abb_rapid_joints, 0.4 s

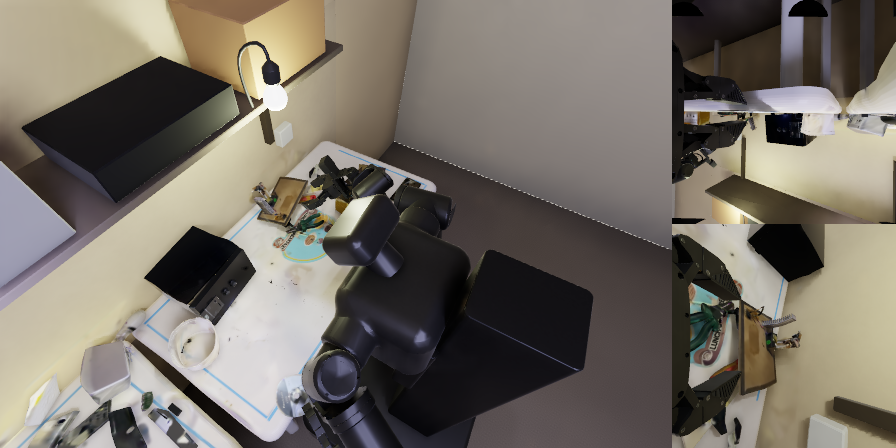R joints 5 -13 -20 -140 11 75 49, 476 -329 147, 77 24 -59, 28 -96 -3, 108. L joints 67 21 4 -93 89 11 -71, 68 265 5, 90 -43 0, 1 0 100, 28. Camera -88 354 1123, 32 -51 -80, -85 -52 0
T_ROB_R: MoveAbsJ [4.7,-13.3,-20.0,-139.8,11.4,75.0,48.8], vmax, fine, tool0;
T_ROB_R: g_MoveTo 107.8;
T_ROB_L: MoveAbsJ [67.1,20.8,4.4,-92.6,89.2,10.7,-70.9], vmax, fine, tool0;
T_ROB_L: g_MoveTo 27.8;

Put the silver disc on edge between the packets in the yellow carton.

T_ROB_L: MoveAbsJ [66.8,21.6,3.3,-93.0,90.0,9.5,-70.4], vmax, fine, tool0;
T_ROB_L: g_MoveTo 27.7;
